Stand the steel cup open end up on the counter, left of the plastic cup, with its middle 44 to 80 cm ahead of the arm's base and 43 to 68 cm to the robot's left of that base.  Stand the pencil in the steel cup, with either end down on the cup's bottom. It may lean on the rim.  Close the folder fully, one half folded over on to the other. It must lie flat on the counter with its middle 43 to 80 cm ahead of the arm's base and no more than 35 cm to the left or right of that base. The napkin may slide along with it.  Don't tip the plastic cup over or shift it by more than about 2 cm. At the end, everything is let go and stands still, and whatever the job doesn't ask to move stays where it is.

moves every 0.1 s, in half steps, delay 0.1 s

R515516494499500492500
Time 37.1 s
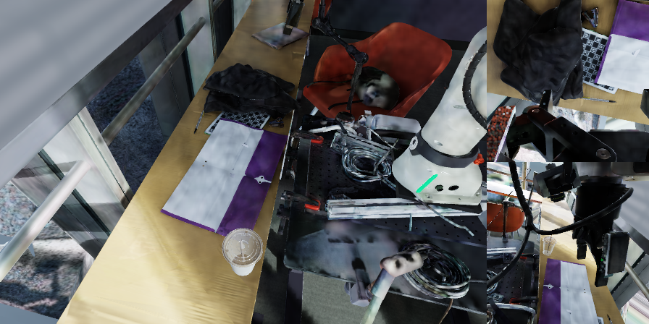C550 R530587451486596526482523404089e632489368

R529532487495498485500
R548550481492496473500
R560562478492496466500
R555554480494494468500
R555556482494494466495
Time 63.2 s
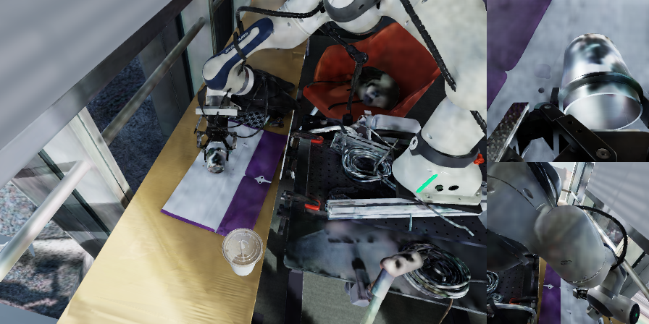C550 R475685405496568427400500505074e567563427

R500482500
R498464501
R497436497
R494416492
R494396481
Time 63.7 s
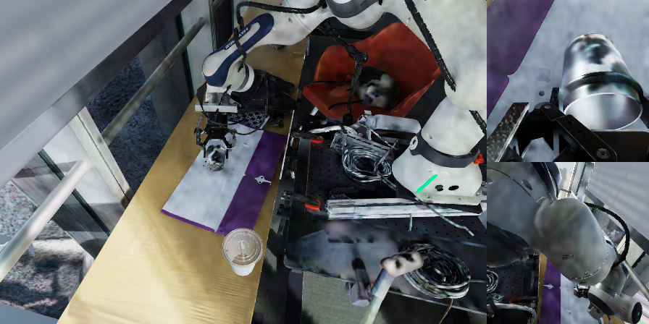C550 R474681405495568427400500506074e567560427

R492386473
R495394469
R500406470
R504438479498500495490
R507464486498500495490
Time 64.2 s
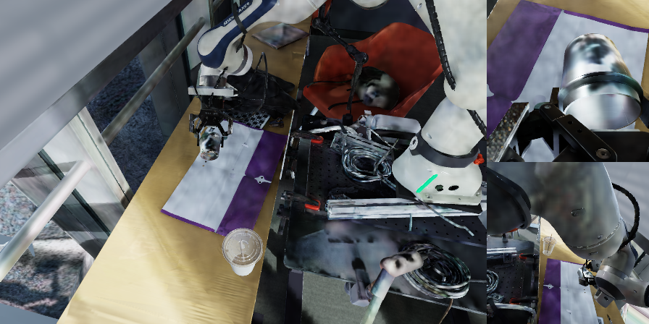C550 R472664402495569428400498505074e569548425

R507484490496500495490
R506492493496502495490
R502494495496502495490
R499492494496502495490
R496492495
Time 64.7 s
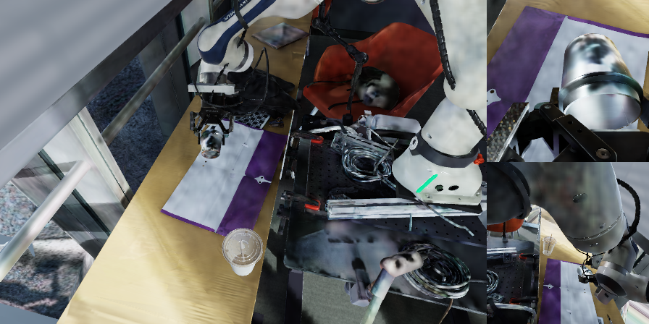C550 R473661401496569428400499505074e570545425

R494494496
R494498501
R495500502
R495502504
R495502504
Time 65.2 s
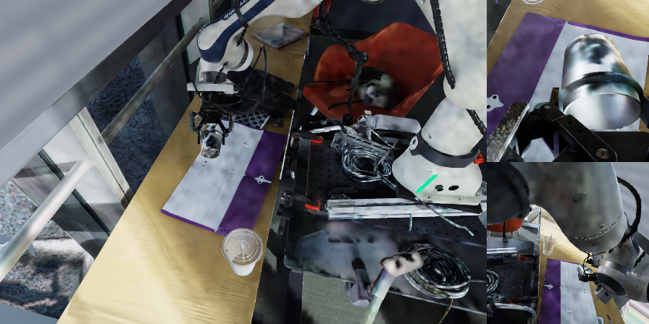C550 R473660400496568427400501506074e570545425

R496504502
R496506502
R497506499
R497506499
R500504500
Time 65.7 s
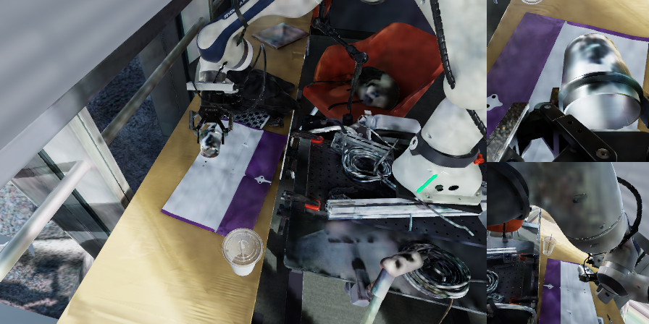C550 R472660400496568426400501506074e570545425

hold
hold
hold
hold
R494496485507494506490
R484492470513488510490
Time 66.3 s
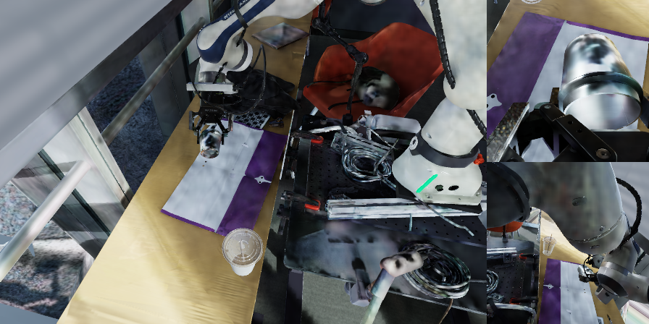C550 R472660400496568427400500506074e569545425

R472484447522480514490
R465480430531474521490
R463474422537468525490
R469470420540466526490
R487476447530474519490
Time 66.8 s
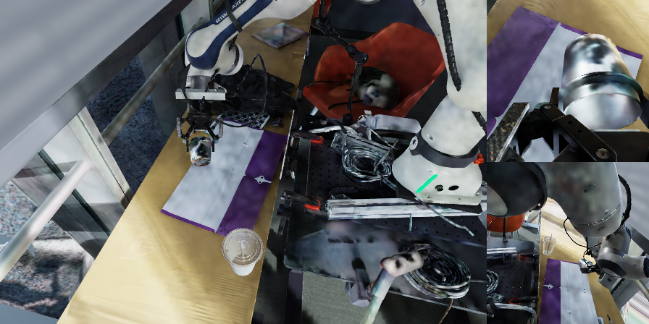C550 R463657387499577436401490490074e565542418

R490476452531476521490
R489478455532474523490
R496486471528480518490
R492482458530476519490
R487480451534474522490
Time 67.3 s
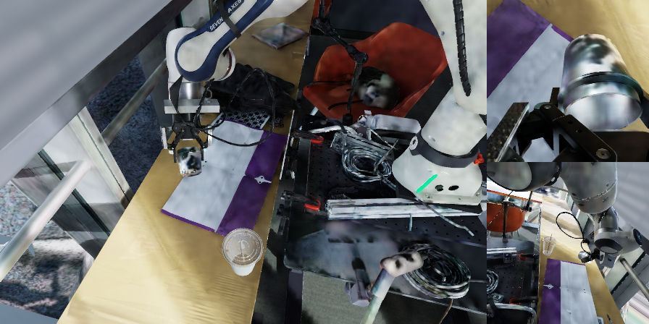C550 R458654376499585447405483475074e561536410

R492484466528478518490
R489482457530478519490
R488482453531476521490
R490486463528480518490
R490486452530480517490
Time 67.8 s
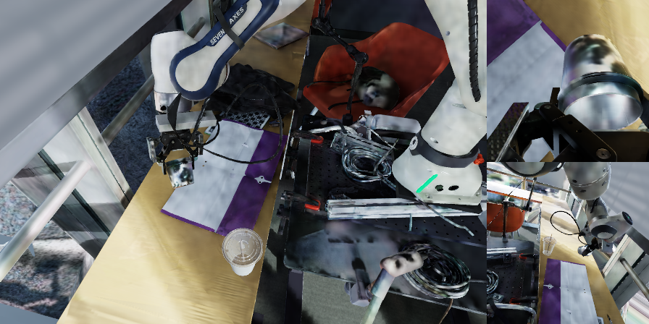C550 R453651365496591460412477458074e558531400

R485488447530480519490
R486488449530482517490
R485490441528482518490
R483490437529480520490
R481490436529480520490
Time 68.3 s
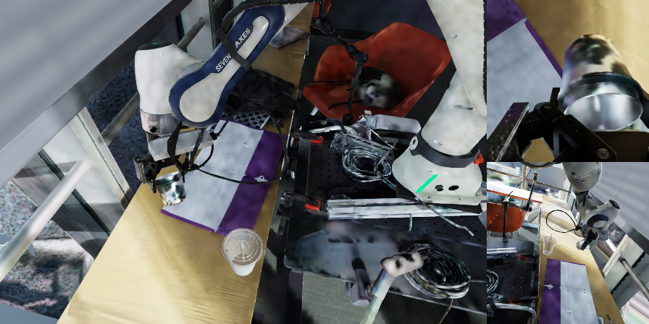C550 R449650351491596473421477443074e555529389

R481492432527480521490
R477492429526482519490
R475492428526482519490
R479490452520488515490
R475492450518488516490
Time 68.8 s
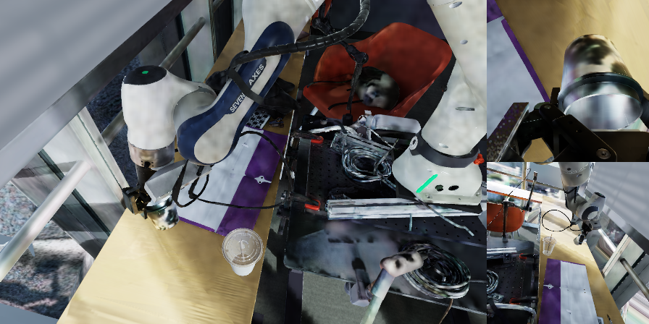C550 R445650335485598486432479430074e553529376

R472496447516486517490
R469500435519484518490
R475502448514488516490
R473506440514488516490
R469510435514486516490
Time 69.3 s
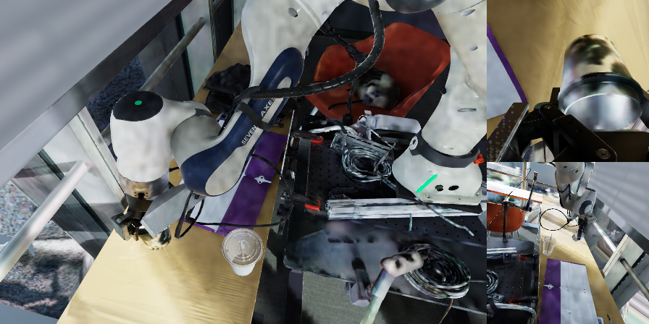C550 R443650323479598494440483422074e551530365

R465512426516484517490
R470510441511488515490
R470518437513488514490
R469522435515486515490
R466528428516484517490
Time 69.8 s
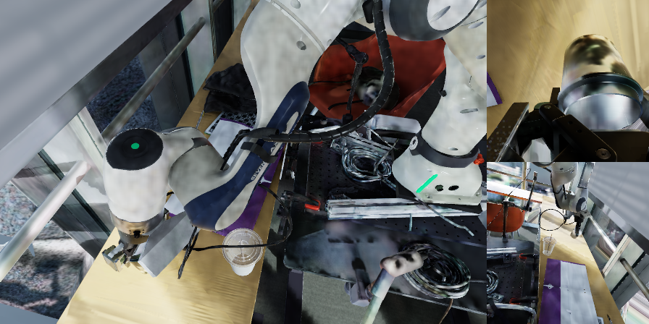C550 R440652309473596501448486416074e550535355

R468540422518482516490
R468552422518480516490
R469556431518482516490
R470566443518482516490
R473572453518484516490
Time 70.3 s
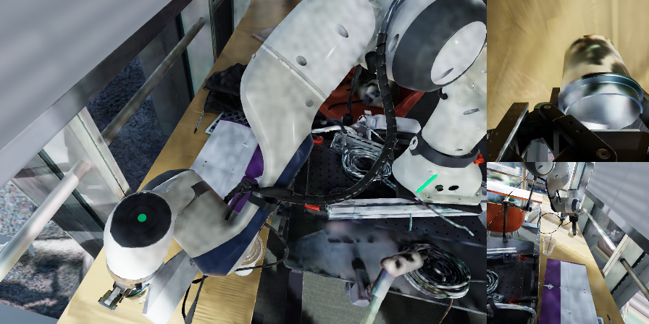C550 R437660295465593507458491410074e549544343

R474570461515484515490
R475548474511488510490
R477542482507492510490
R476536491504494509490
R480534494503494507490
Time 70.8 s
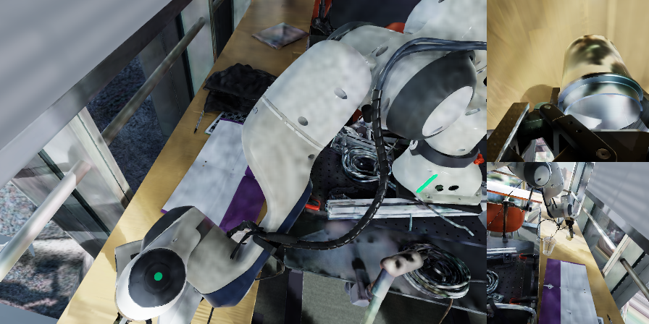C550 R436671289459591512465497406074e549556336

R484532494503494507490
R486524493501494506490
R486520493501494506490
R487516495501496506490
R487516495500496504490
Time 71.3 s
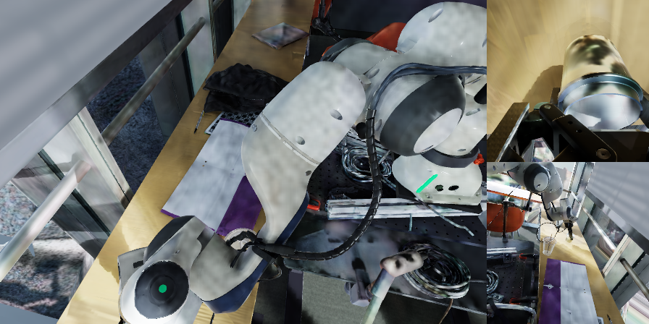C550 R435677288458590514466499406074e548562334

R489518496498496505490
R489520496498496505490
R489516496498496505490
R489510496500496504490
R489504496500496504490
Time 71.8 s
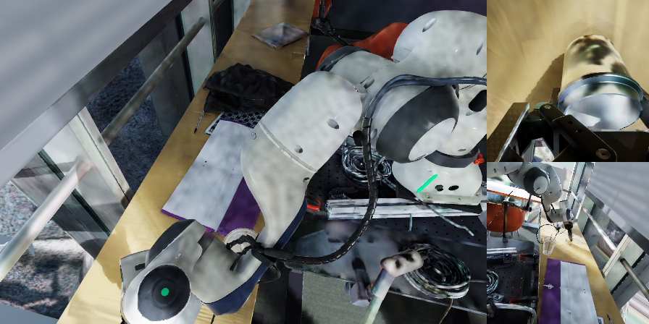C550 R435680288458590514466499406074e548565334

R489500496500496504490
R491500495500496504490
R492500497
R494500496
R497502497
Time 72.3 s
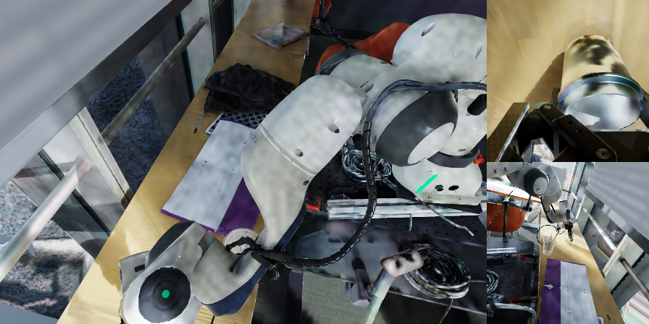C550 R434680288457589514467498406074e548566333

hold
hold
hold
hold
hold
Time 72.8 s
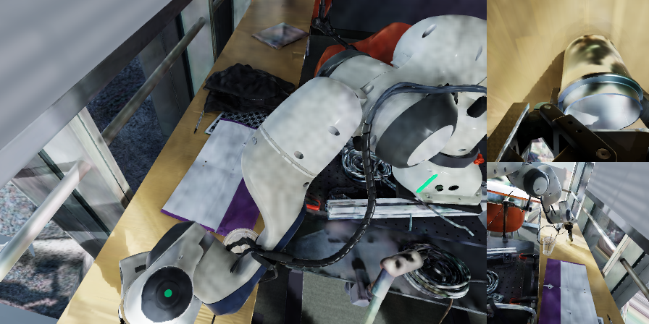C550 R433680288456589513468498405074e549566333

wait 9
R500500500499500498515
R500500500499500498515
R500500500499500498515
R501500502500500500509
hold
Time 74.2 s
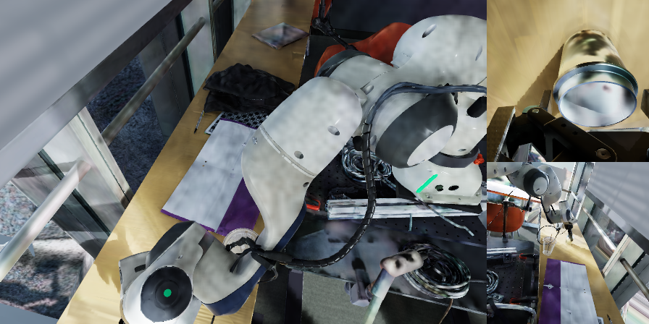C550 R433680288456589513467497406089e549566333

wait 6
R509476500
R513450499
R516414502503494497500
R518382507504490494500
R514360522509476485500
R513352538513468479500
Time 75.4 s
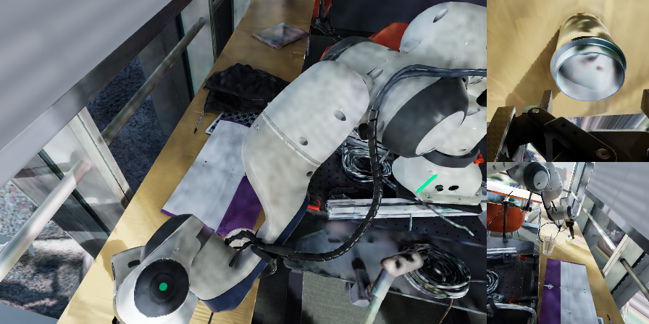C550 R432671287455588512471498404089e549559334

R512366556516460473500
R512384567518456472500
R516418571517454470500
R518444575517454470500
R518470580518454472500
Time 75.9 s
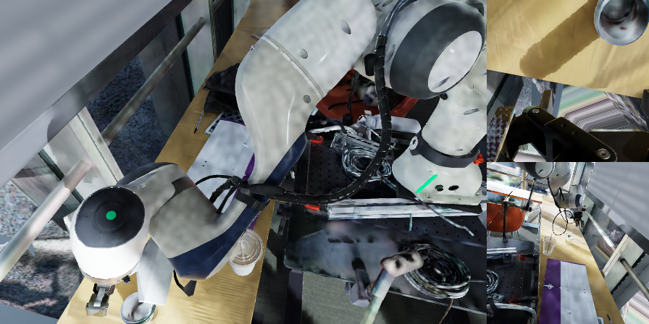C550 R429648299465593510499511401089e548545345

R516484580518454472500
R515490583518454472500
R511490583516454473500
R506486583516454473500
R501482581517454475500
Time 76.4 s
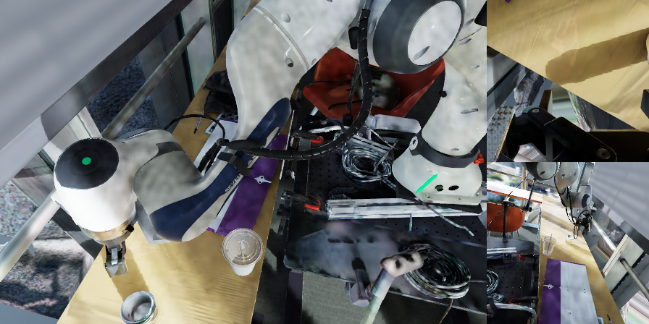C550 R429648314476596513528519406089e547543353

R496482580515454476500
R495486581515454476500
R493494584514456476500
R494500586512460477500
R494504570509468481500
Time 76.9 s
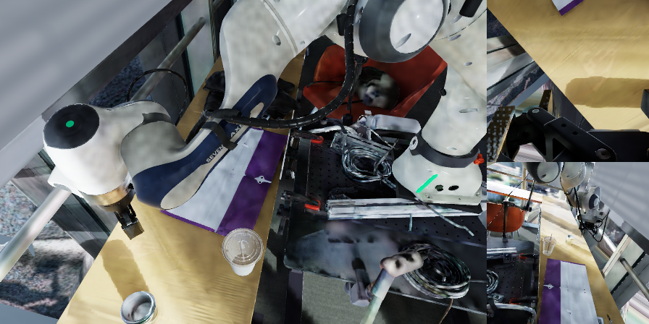C550 R429647332486597518557523421089e546544359

R497506571508472483500
R500508574509474485500
R502508582509474485500
R499504562506482489500
R501506567507484490500
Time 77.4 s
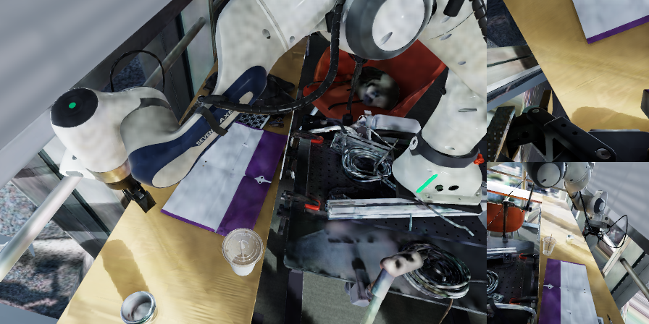C550 R430649347492597521573520434089e545546364

R506508572508482492500
R508510582509482491500
R509506568508486494500
R509508575508486494500
R511510578509486496500
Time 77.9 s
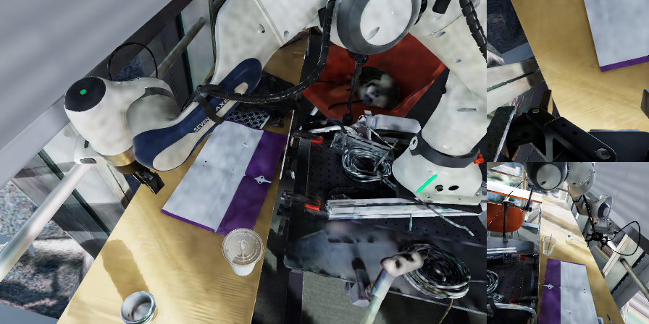C550 R431652360496597522580517442089e544546369

R513514588509484496500
R509510570508488499500
R510510572508488499500
R512508576508488499500
R514510586508486499500
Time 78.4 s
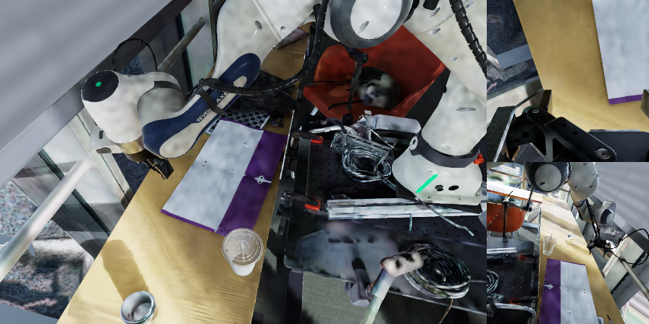C550 R434657374499597524584514448089e545546375

R511504569509488500500
R511506574509488500500
R514506577509488500500
R516508585508486499500
R512502567506490499500
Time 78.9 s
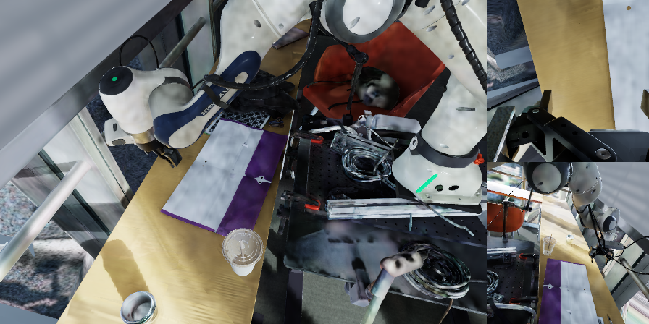C550 R437661388500596527588513454089e545546380

R512502571506488499500
R512504576508488499500
R514510586508486499500
R510506568509488500500
R509510570506488499500
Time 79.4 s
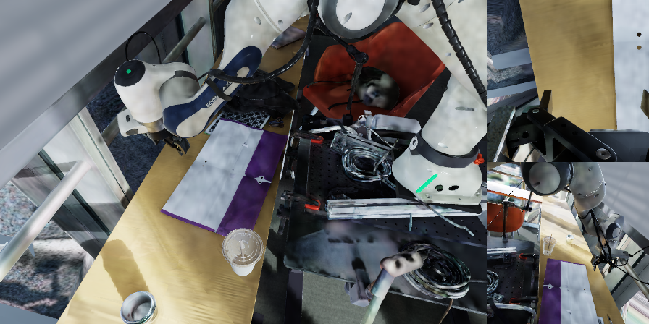C550 R440664402501596528590511459089e546547385

R510512572508486499500
R511516583508486499500
R505512566506488499500
R505514570506488499500
R505516575506488499500
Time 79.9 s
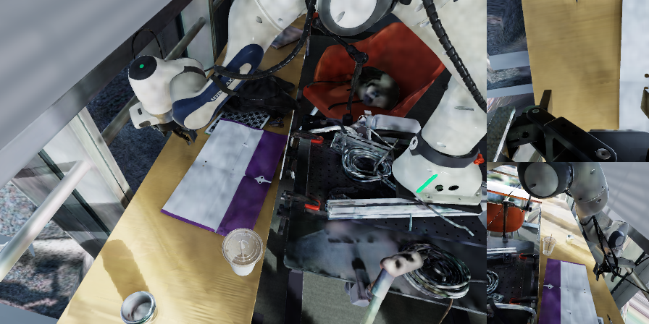C550 R443667416502595531593509465089e547548390

R505518585508486499500
R501514567507488501500
R499516571507488501500
R498516575506488499500
R499518586508486499500
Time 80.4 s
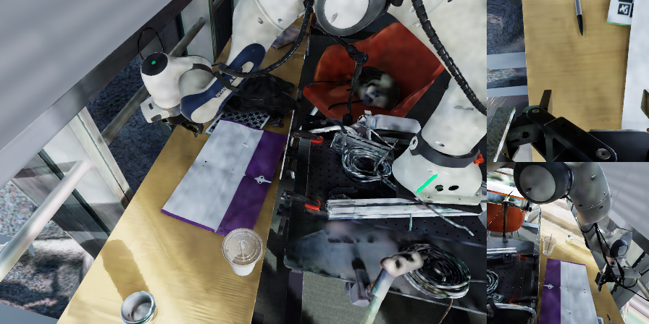C550 R447671429503595532595507471089e548550395

R494512570507488501500
R493516573507488501500
R492516571507488501500
R491514569506490499500
R490512566507490501500
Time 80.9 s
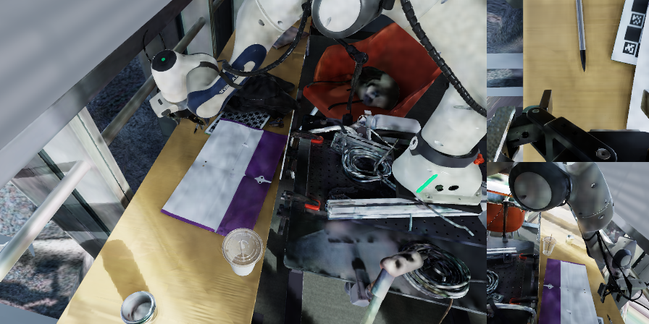C550 R450675442503594534597505476089e549553399

R488508551507492501500
R486506543507492501500
R486504537507494501500
R484504533505494502500
R486502532505494502500
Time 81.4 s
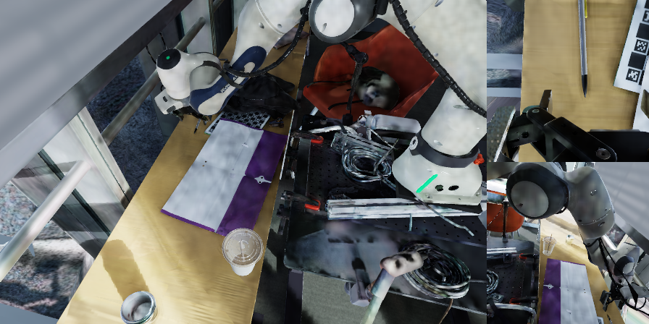C550 R451677450504594535598504480089e550556402

R486502532505494502500
R486502532506494504500
R487502530506496504500
R486502528506496504500
R486500522505496502500
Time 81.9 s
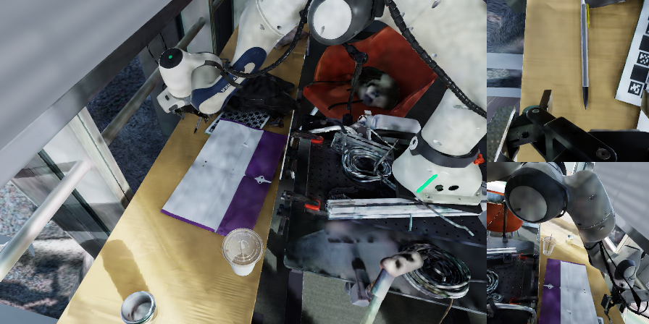C550 R452678453504593536598503482089e550558403

R483496516506496504500
R484496514506496504500
R483494512506498504500
R485496511505498502500
R485496511505498502500
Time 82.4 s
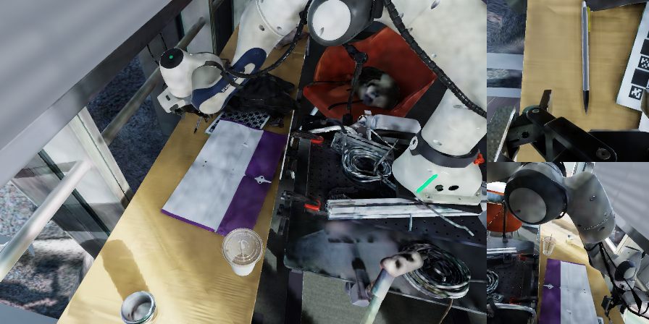C550 R452678454503593536598503482089e550559404

R486496508
R491498504
R494500501
R497500497
R498500496
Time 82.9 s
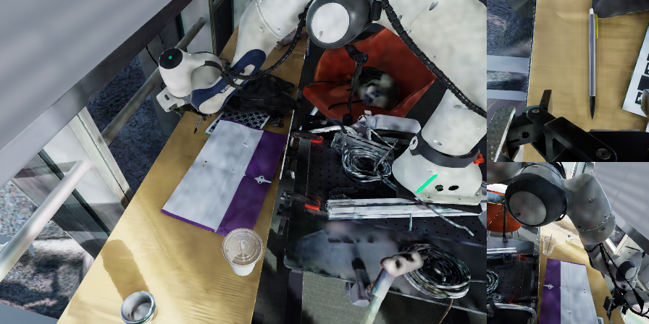C550 R450678456502592538599505484089e550560404

hold
hold
hold
hold
hold
hold
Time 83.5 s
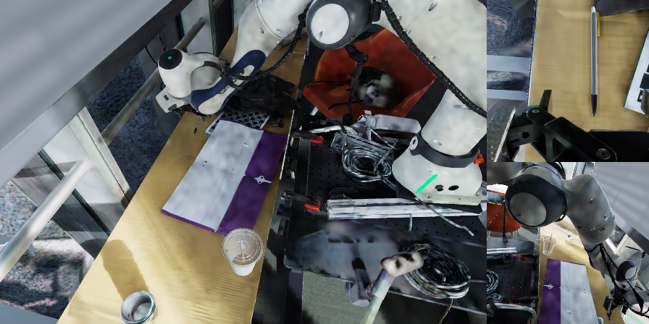C550 R450678456502592538599505484089e550560404

hold
hold
R507506506500500500480
R508512512500500500480
R510518517500500500464
R511522524500500500474
